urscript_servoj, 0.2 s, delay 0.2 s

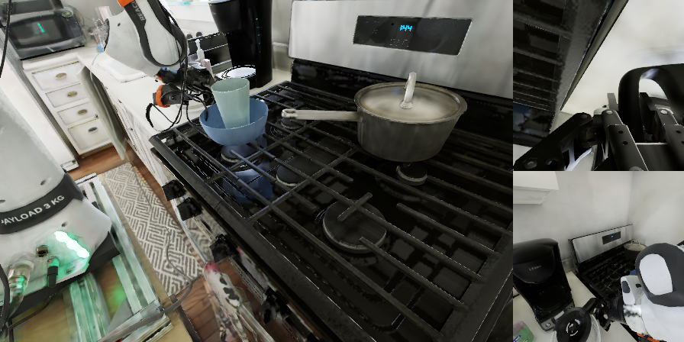R joints 5 17 24 -138 -135 150 135, 502 258 65, 74 8 -67, -27 95 -18, 27. Camera 117 -498 371, 44 66 -62, 77 -63 -12
servoj([0.0899, 0.2921, 0.4170, -2.4152, -2.3502, 2.6177, 2.3535])
rq_move(176)

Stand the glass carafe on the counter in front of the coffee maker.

servoj([0.0900, 0.2858, 0.4143, -2.4203, -2.3408, 2.6244, 2.3419])
rq_move(163)
